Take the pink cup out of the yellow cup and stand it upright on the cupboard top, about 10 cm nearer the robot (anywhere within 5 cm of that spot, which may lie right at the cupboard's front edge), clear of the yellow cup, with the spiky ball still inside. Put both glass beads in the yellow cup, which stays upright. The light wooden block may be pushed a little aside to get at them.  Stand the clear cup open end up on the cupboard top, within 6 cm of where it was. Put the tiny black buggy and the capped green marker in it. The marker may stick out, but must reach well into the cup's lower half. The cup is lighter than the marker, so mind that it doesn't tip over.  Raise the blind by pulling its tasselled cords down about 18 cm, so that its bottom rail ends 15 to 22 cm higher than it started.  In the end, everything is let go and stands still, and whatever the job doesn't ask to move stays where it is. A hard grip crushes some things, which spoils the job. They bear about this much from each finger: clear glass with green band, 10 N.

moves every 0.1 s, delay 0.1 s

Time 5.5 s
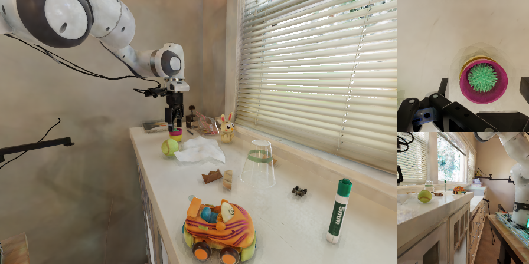C516 R478560454499600498528502596088e429471348

R499504500
R499503500
R499502499
R499500497
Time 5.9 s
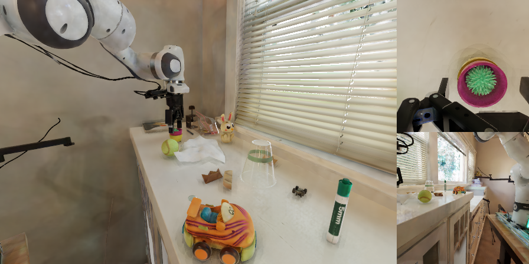C516 R478561455499600499528501596088e429471348

R499498496
R500496496
R500496497
R500497498
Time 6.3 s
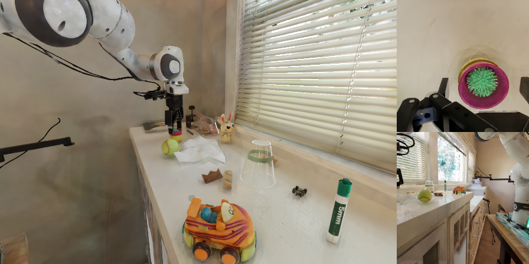C516 R478561455500600500528500596088e428471348

hold
hold
hold
hold
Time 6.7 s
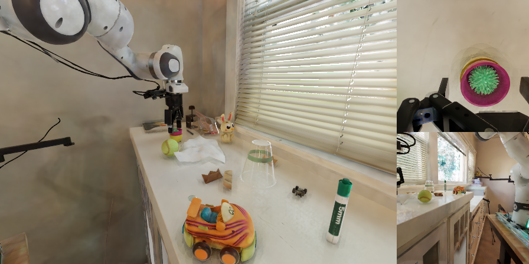C516 R478561454500600499528501596088e428470347

hold
hold
hold
R499501502
R499501502
R499501502
R499501502
R499501502
R499501502
R499501502
R499501502
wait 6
R501499501501501500460
R501499501501501500460
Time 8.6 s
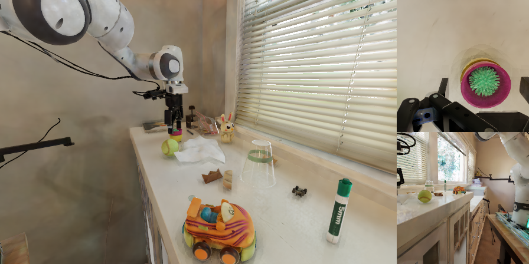C516 R478561454500600499528501596086e428470347

R501499500500500500460
R500500500500500500460
R499500500500500500460
R499500500500500500460
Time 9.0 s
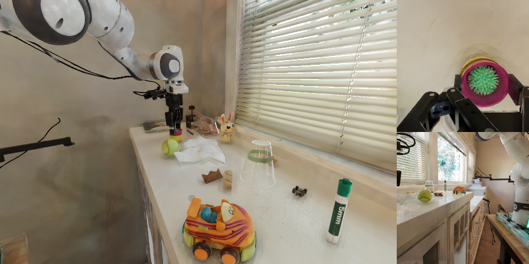C516 R478561455500600500529500596059e428470347

R499500500500500500460
R499500500500500500460
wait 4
R500486499
R500472499
R489471488
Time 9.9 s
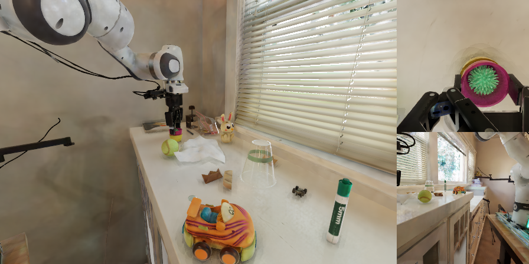C516 R478560455500600500528499596059e428470347

R477473475
R473480469
R466490460
R464497455
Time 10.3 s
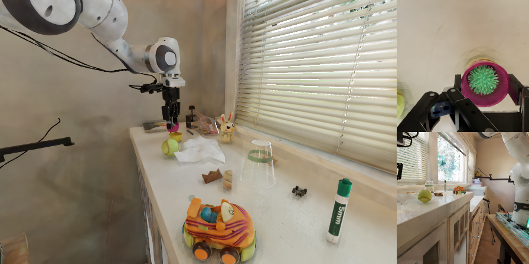C516 R474554453500600501528499596059e425465344

R463502453
R472502461
R478509466
R484513472
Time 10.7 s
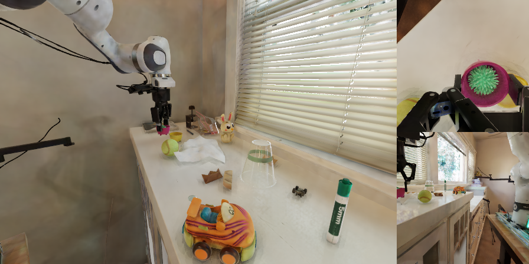C516 R466555445500600500528500596059e420458338

R487517477
R490514481
R493512486
R495509489
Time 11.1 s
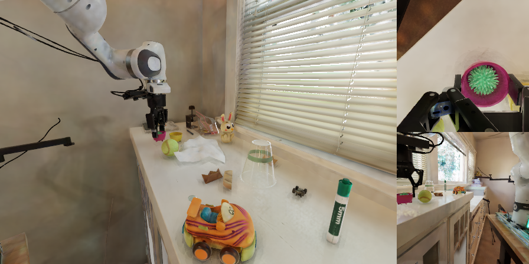C516 R462560440500600499528501596059e418456335

R497507491
R498506492
R499505493
R500506494
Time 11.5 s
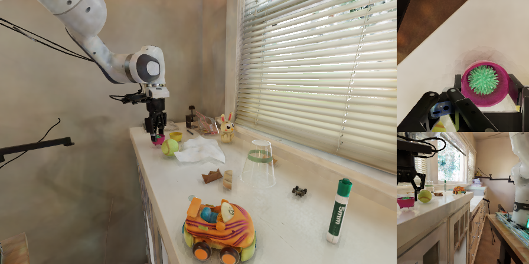C516 R461564439500600499528501596059e418456335

R500507495
R500505495
R501503496
R502501496
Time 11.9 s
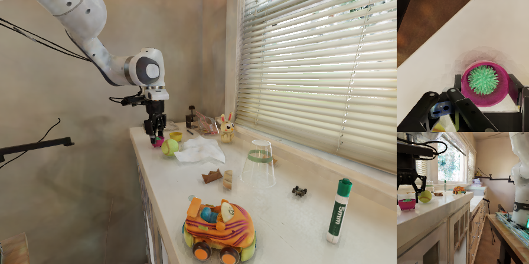C516 R461566439500600500528500596059e418456335

R502501496
R502501496
R502501496
R501501496
R501501496
R501501496
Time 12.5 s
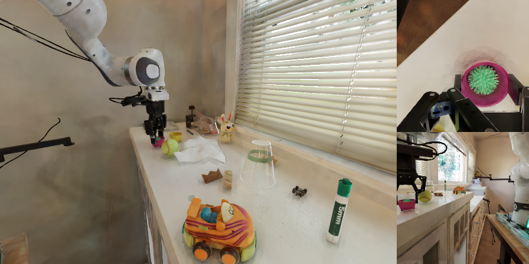C516 R461566439500600500528500596059e418456335

R501500496
R500501496
R500501497
R499501498
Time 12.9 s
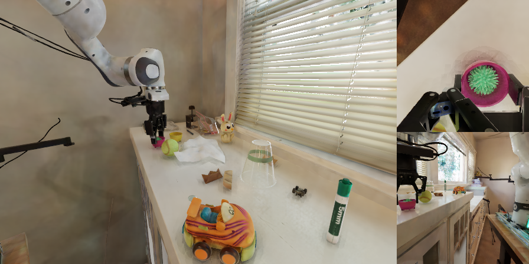C516 R462566438500600501529499596059e418456334

hold
hold
hold
R499500499499500501514
R499500499499500501513
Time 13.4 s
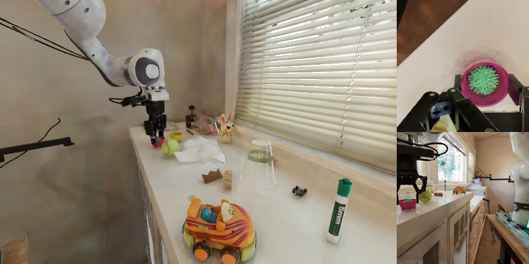C516 R462566438500600500529499596059e418456334

R499500499499500501513
R499498501500500500507
R504475494
R508453486
